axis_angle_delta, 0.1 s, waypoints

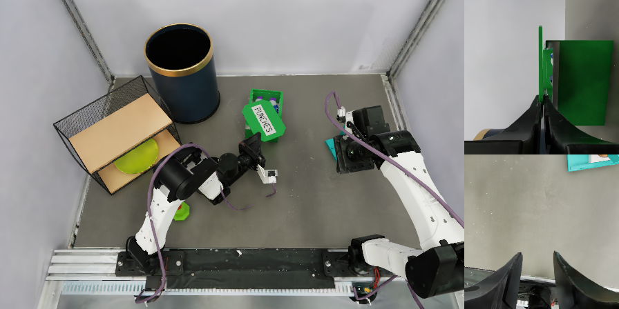R 237 -264 178, 42 8 -90, 17 -99 0, 37. L 392 -30 92, 68 -74 0, -1 -1 -100, 4. Camera -157 31 965, 48 3 -87, 1 -100 -3

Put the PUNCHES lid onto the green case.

right position: -0.1 0.0 0.0; rotation: 0.25 -0.48 0.84 0.6; gripper: 3.7
left position: 0.0 0.0 -0.5; rotation: 0.13 -0.94 -0.33 0.6; gripper: 0.0
